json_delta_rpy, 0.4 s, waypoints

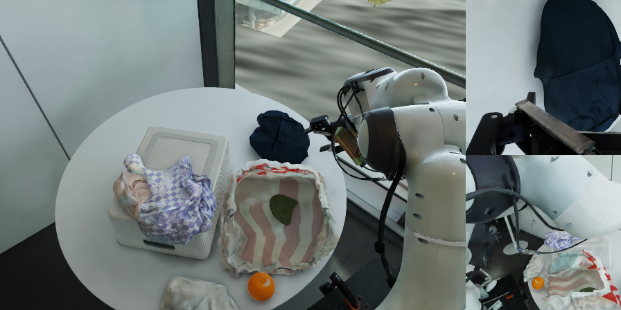R 622 -323 94, 56 39 -73, 60 43 68, 88. Camera 60 336 969, 56 -33 -76, -51 -86 0

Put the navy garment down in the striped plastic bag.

{"arm": {"position": {"x": 42.3, "y": 12.3, "z": -53.6}, "rotation": {"roll": 0.2, "pitch": 0.0, "yaw": -0.4}}}
